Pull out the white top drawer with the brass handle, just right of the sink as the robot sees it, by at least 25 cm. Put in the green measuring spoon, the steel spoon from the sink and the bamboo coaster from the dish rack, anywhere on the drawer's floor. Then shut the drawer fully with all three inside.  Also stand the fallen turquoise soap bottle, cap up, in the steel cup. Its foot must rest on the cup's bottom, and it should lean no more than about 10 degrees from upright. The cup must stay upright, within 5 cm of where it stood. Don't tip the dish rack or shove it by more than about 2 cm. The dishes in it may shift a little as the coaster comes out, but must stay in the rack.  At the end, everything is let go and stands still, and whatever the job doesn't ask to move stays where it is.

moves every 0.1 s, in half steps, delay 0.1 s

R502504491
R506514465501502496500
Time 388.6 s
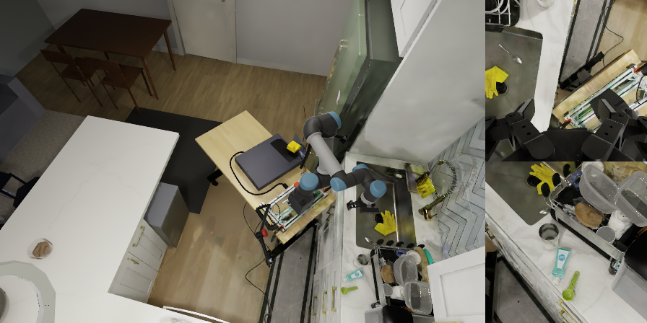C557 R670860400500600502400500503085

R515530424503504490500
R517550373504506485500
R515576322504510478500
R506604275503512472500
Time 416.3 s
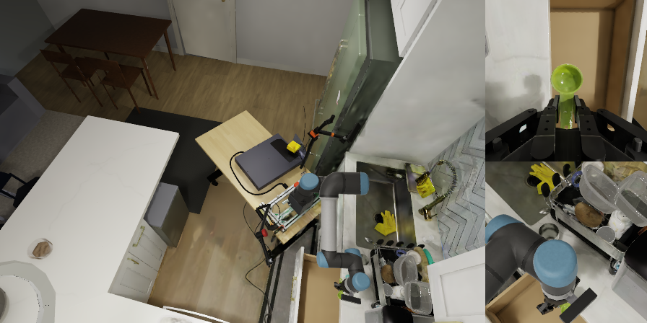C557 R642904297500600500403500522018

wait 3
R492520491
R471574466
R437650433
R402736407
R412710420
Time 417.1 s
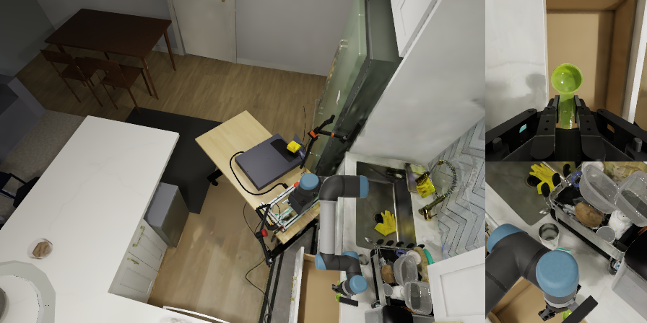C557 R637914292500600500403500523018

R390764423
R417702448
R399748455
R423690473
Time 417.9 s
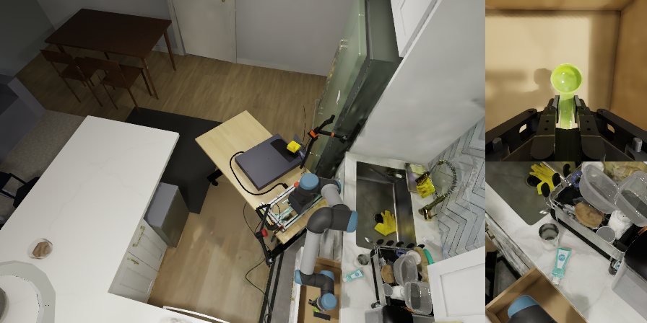C557 R616965281500600500403500523018

R465598507
R482554504
R492528504
R496516502
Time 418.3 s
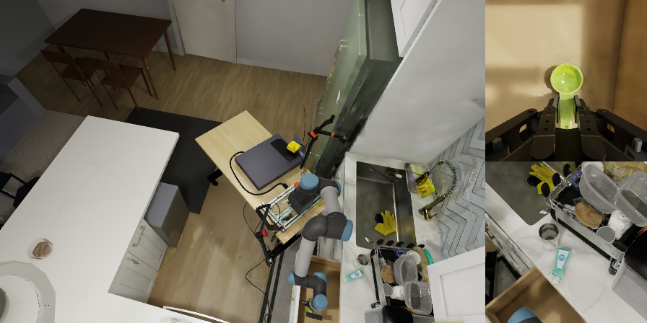C557 R610979281500600500403500523018

R499510502
R499506502
hold
hold
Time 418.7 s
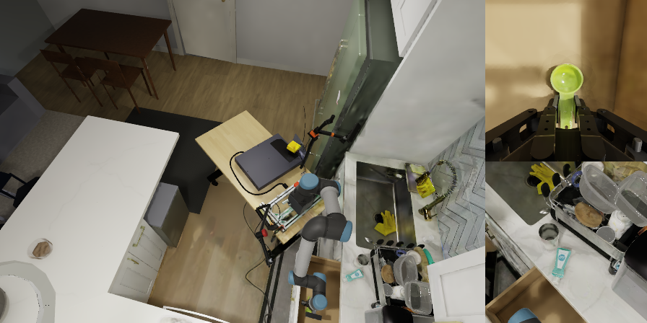C557 R610980282500600500403500523018

hold
hold
hold
R500498500500500500514
R500498500500500500507
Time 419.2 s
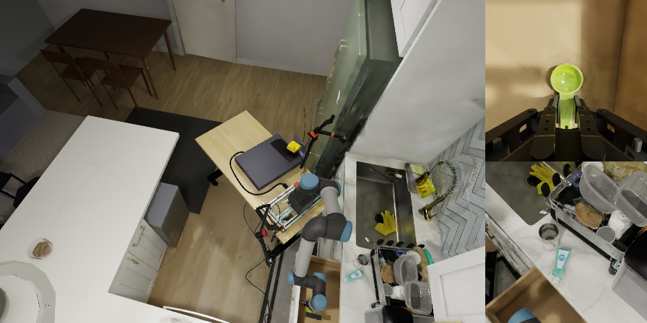C557 R610980282500600500403500523018

R500498500500500500507
R500498500500500500507
R500494500
R500490500
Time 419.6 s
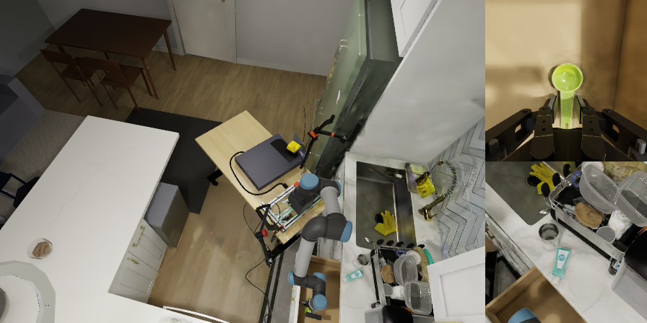C557 R610980282500600500403500523026

R503460502
R505432504
R519394512500500493500
R530364520502498487500
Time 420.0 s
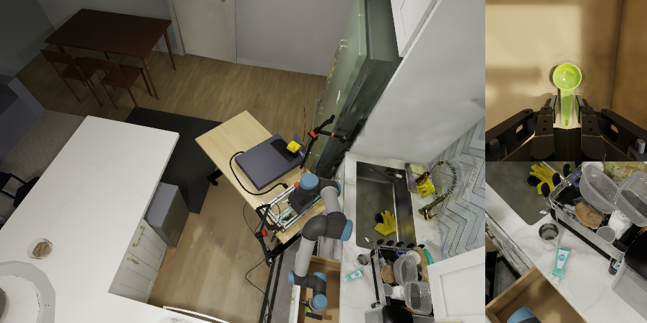C557 R610977282500600500403500523025

R547342530504498478500
R559330539505498474500
R549366534504498478500
R557366537506498475500
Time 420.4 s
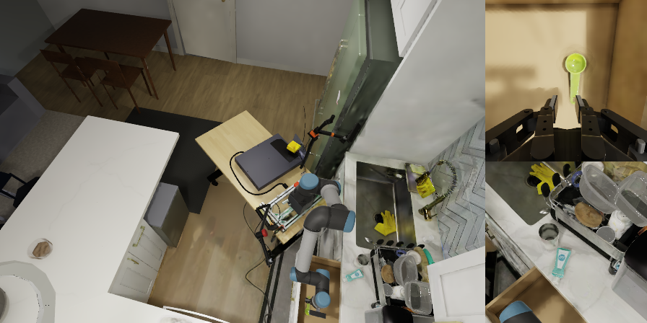C557 R615959284507600501403507522025

R566366539506498472500
R588368546509498462500
R610368550510496453500
R628374553512496444500
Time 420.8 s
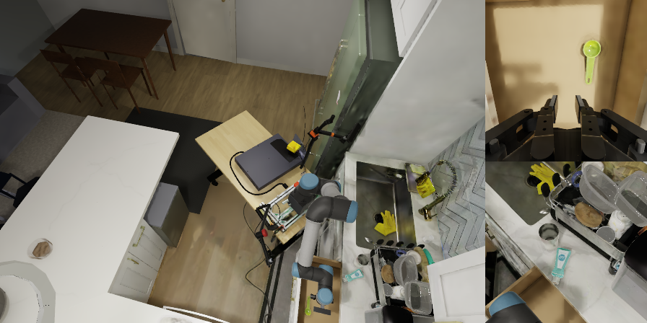C557 R623943289519598504404518521025

R603406542509496454500
R609410544510496450500
R617410544511496448500
R630404550512496444500
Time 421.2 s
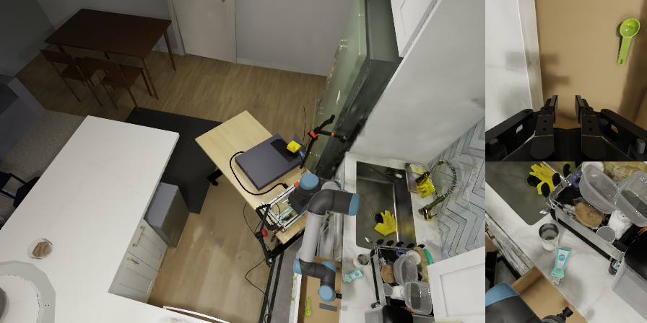C557 R636930294539592509409537521025

R642396553514496438500
R613418542509498452500
R615416543510498450500
R619412544509496447500
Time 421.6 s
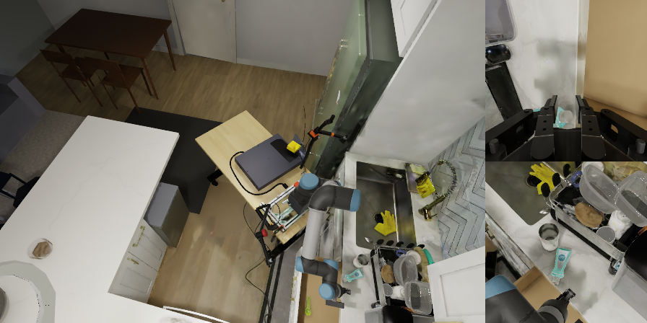C557 R651919300559580513420556522025

R631404548511496441500
R643394552512494437500
R612416541510496450500
R615412540510496450500
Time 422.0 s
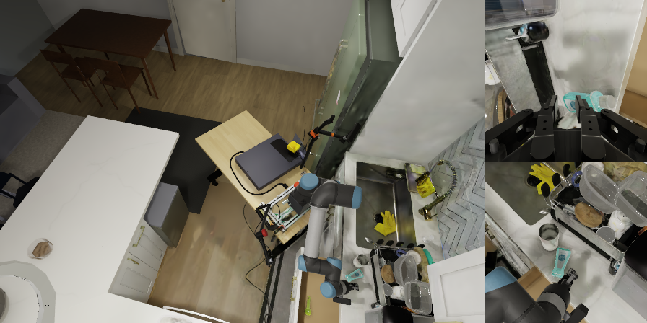C557 R666909305575563518434572524025

R617408537510496450500
R628396536512496444500
R616404532510496450500
R601414525508498456500
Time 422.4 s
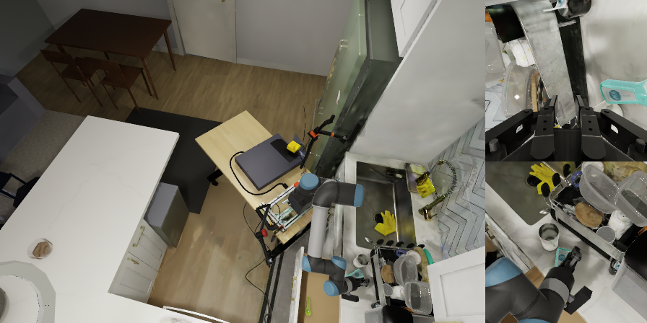C557 R679898310587545522451583526025

R570442517505500469500
R546464509504500481500
R526482505503500490500
R514492501
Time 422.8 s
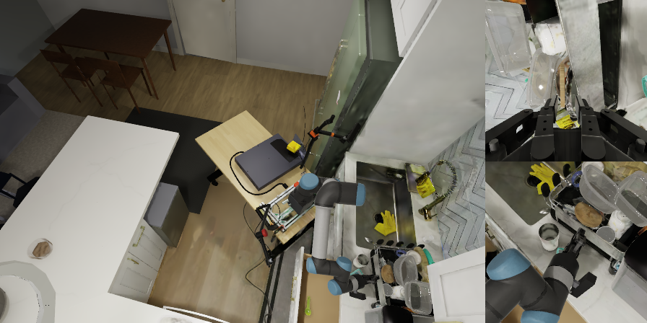C557 R689890312592531523463589528025

R509496502
R506500499
R504500501
hold
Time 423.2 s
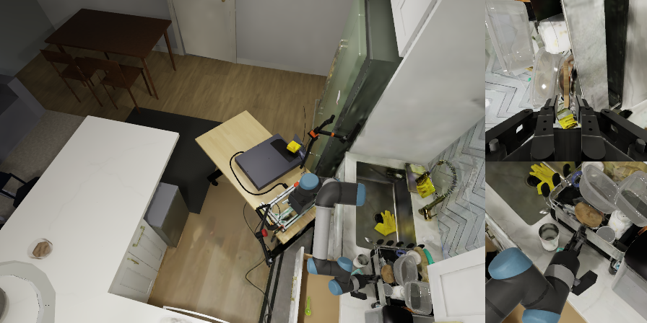C557 R690889312593529523465589529025

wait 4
R517508500
R552520507498498499500
R570526513
R563524512
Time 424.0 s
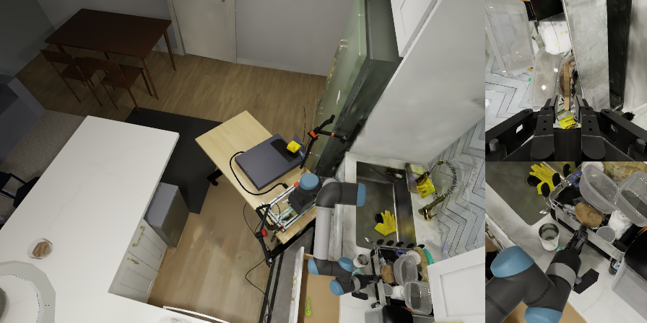C557 R692890312593529524465589528025

R546518512
R527510507
R514506505
R506504505
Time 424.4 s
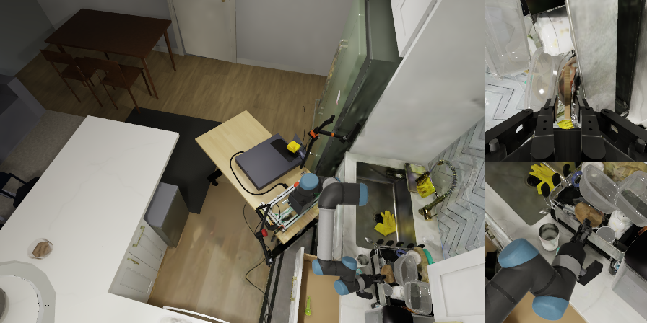C557 R699892313593529524465589528025

R502504504
R500504503
hold
hold
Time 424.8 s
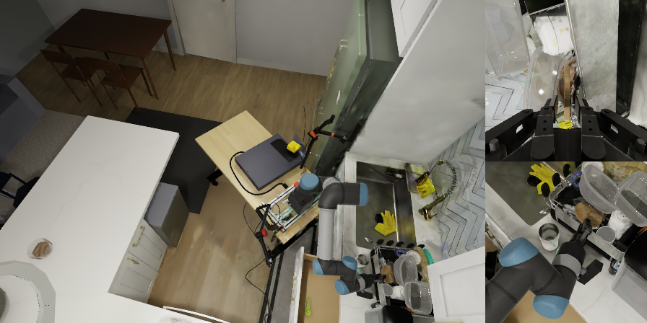C557 R699892314593529524465589528025

hold
hold
hold
R498498499498500499475
R498498499498500499475
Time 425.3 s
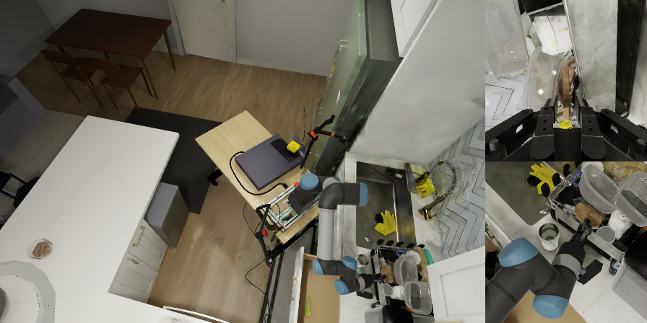C557 R699892314593529524465589528025

R498498499498500499475
hold
R498500499500500500488
R498500499500500500491
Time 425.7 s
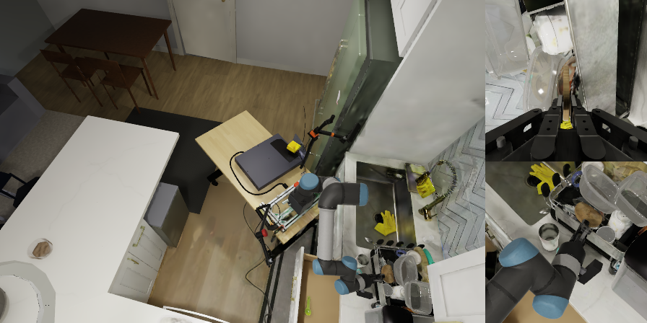C557 R699892314593528524465590528009

R498500499500500500491
R498500499500500500491
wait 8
R500498500
R498498499
R488494496
R480488493
R468480489
R460472487
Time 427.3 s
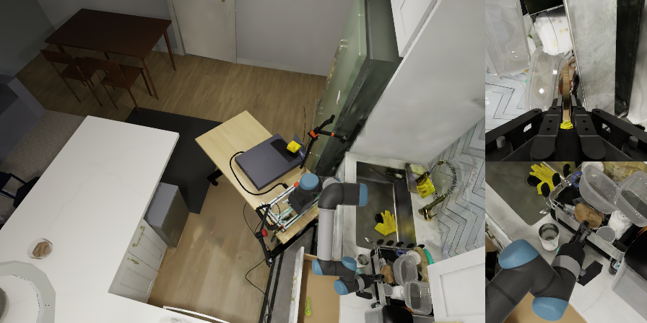C557 R698892313593528524465590528009

R446456485
R436442485
R427430488496494502491
R420422493493488502491
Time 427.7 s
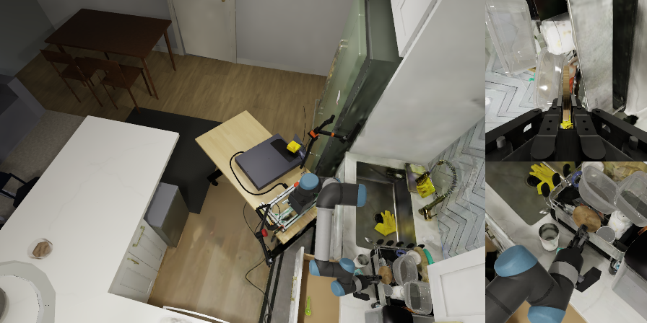C557 R692888312593528524465590528009

R416422502484474505491
R413424513477462508491
R413426520471454509491
R409430525467448508491
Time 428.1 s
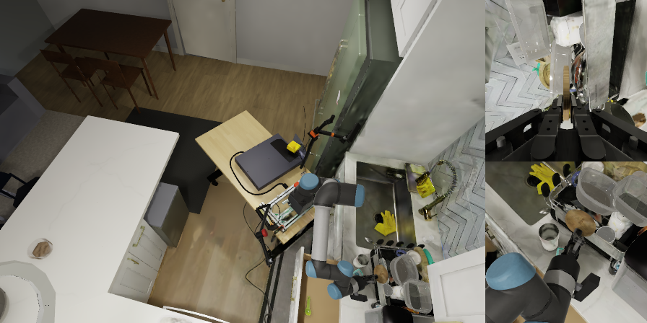C557 R681878311589533533460590517009

R410434528466444509491
R408436526466442509491
R407436528464442511491
R407438528464442511491
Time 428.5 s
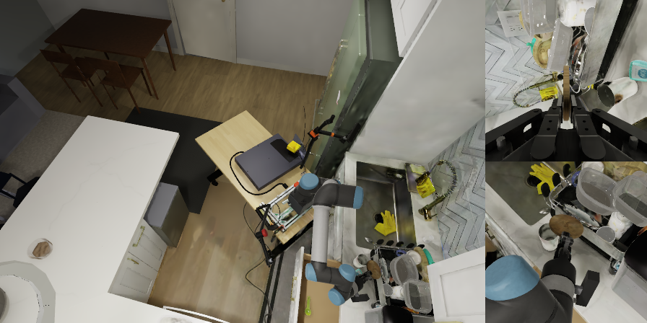C557 R671871314579541545456590497009

R407438528464442511491
R408438526464440511491
R408438526464442511491
R409438525466442509491
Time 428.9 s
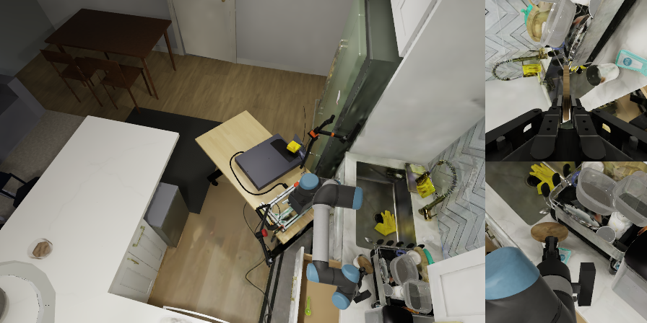C557 R660863317565552556455585473009

R422448521471450509491
R435454517475458506491
R456466512484472505491
R474478508489482504491
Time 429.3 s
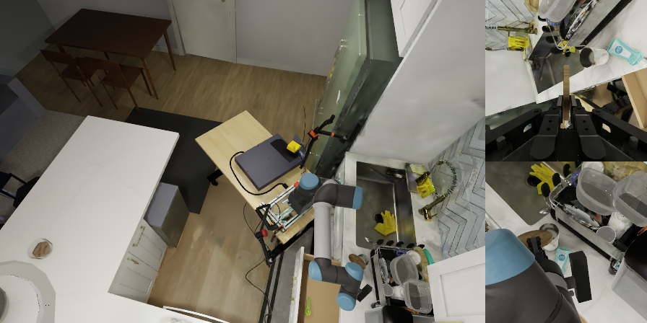C557 R650858320550561561460579453009

R486486505493490502491
R495490504
R498492503
R500494503
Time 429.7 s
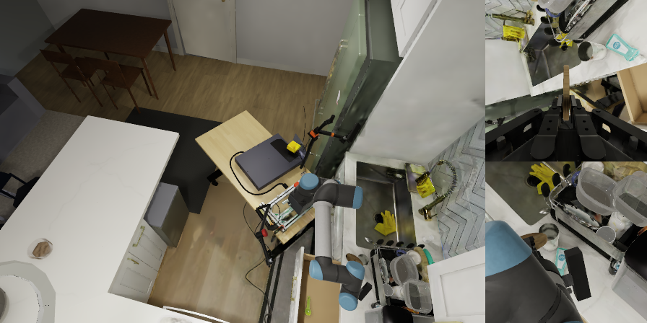C557 R647856320546564562462577449009

R503494502
R503496502
hold
hold
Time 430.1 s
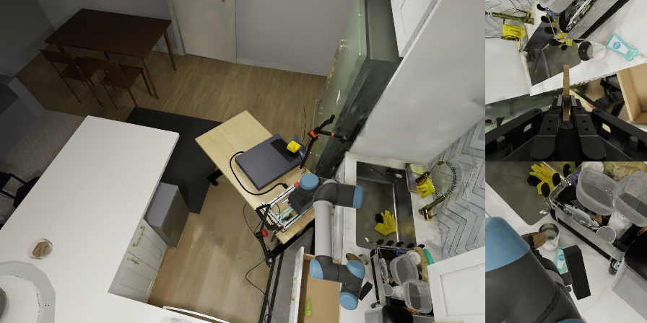C557 R647855321546564561462576448009

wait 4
R494528491
R477598470506496499491
R455700447510490497491
R457688451510490497491
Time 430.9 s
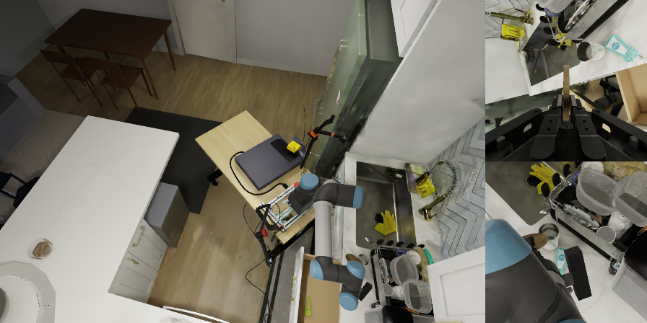C557 R646861319545564562463577448009

R439782447514484495491
R450726463511488496491
R436814475515484494491
R450748487512488494491
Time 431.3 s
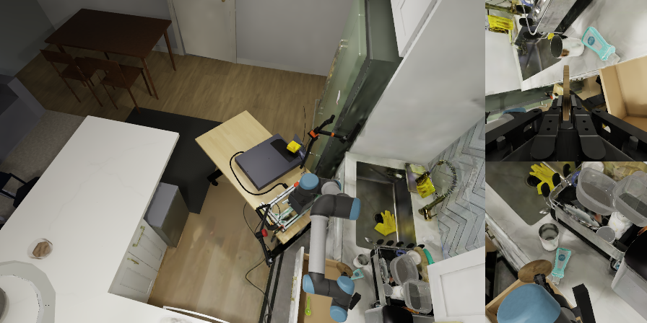C557 R640890312542560568467580449009

R438830509516484492491
R452758514512486494491
R446820542516484492491
R460746540512488494491
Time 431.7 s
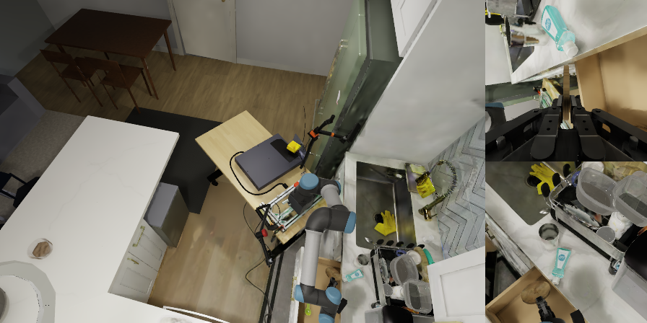C557 R635921312540556573472583452009

R458782566514486491491
R468712556512488494491
R470720570513488492491
R475684566510490493491
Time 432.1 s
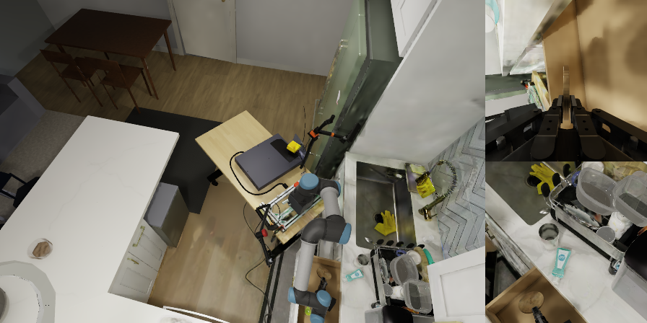C557 R630955319537550578478586455009

R481636553509492494491
R487590538505496496491
R490552523
R493528512
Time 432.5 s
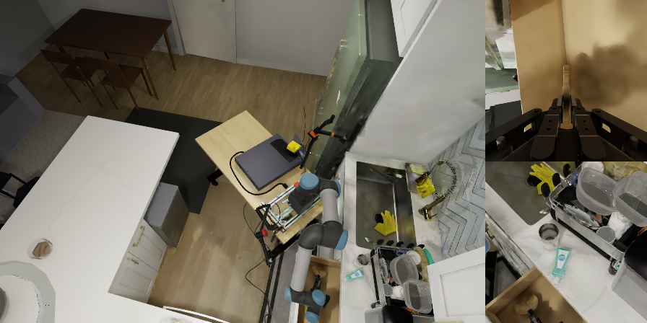C557 R629969324535548580481588456009

R494516508
R495510506
R496506505
R498504503
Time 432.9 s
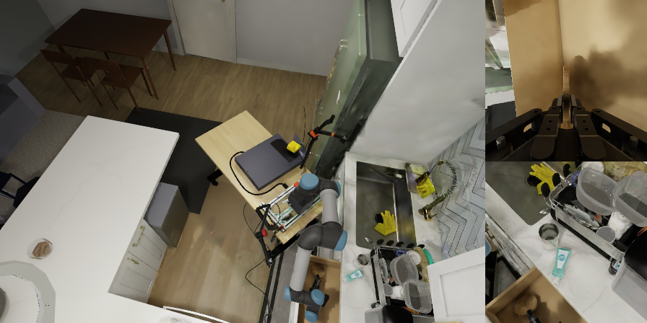C557 R628972325536547581481588457009

hold
hold
hold
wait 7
R501498498500500500516
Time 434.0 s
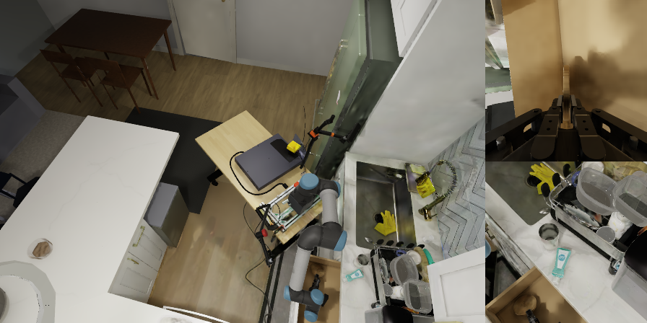C557 R628972326536547581481588457009

R501498498500500500516
R501500498500500500516
R500502497500500500516
R500508497500500500509
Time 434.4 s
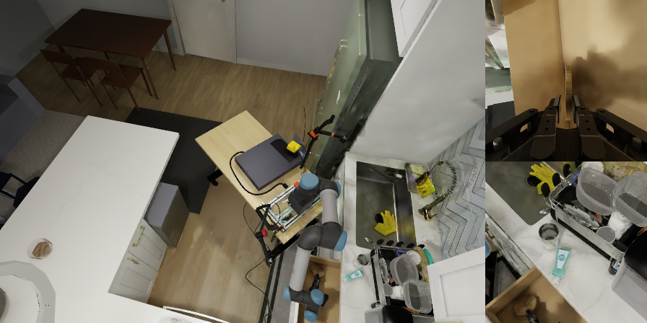C557 R628972326536547581481588457020

R500512497
R497514490
R493514482
R487492473
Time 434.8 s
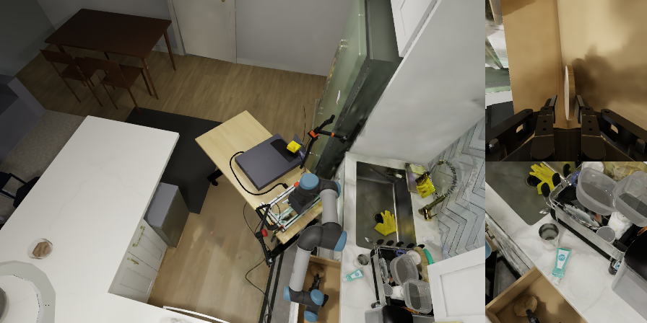C557 R628973325536547581481588457025

R484470468
R488430489492502504500
R492398514484506508500
R501372548472510514500
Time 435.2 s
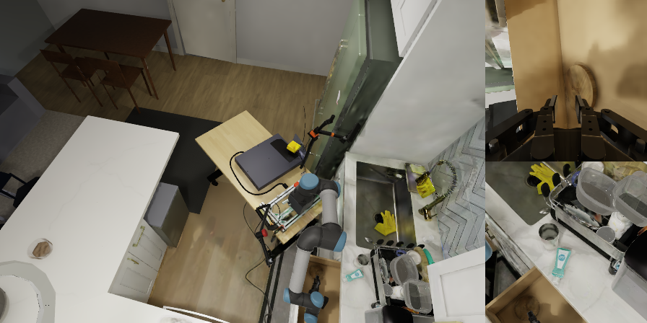C557 R627968322536548580480588456025

R508356576464512518500
R513350597459516522500
R510384580468512516500
R513382587465514517500
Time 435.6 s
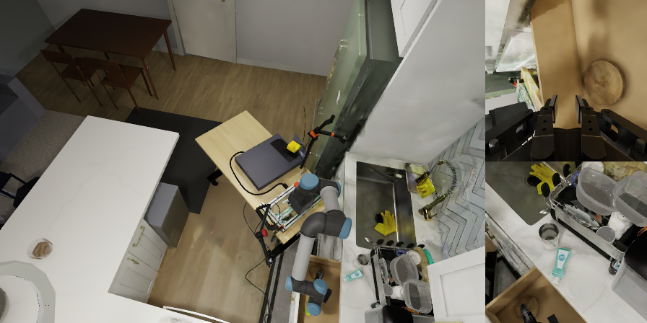C557 R628950330535562570472579445025

R520384590465514517500
R530374600461514519500
R553374609458516519500
R574378615457516521500
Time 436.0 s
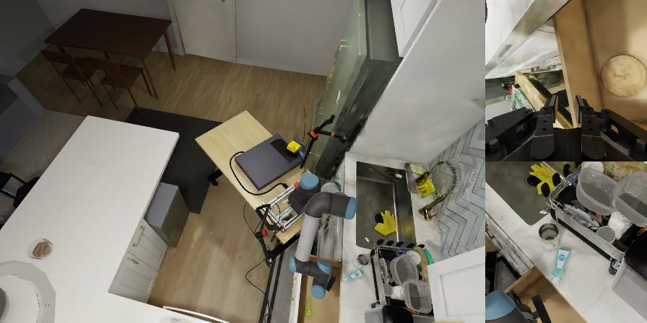C557 R630938339534572560464569437025

R565412591468512516500
R576416592468512516500
R582416594468512516500
R594408602464512518500
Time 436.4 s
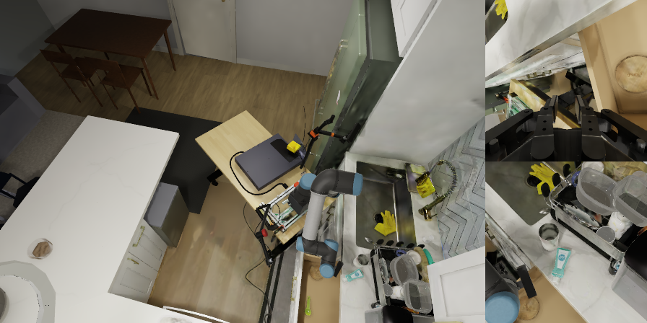C557 R638925351531583546456556430025

R602400611461514519500
R580422587469510515500
R582420591469512515500
R585416593469512515500
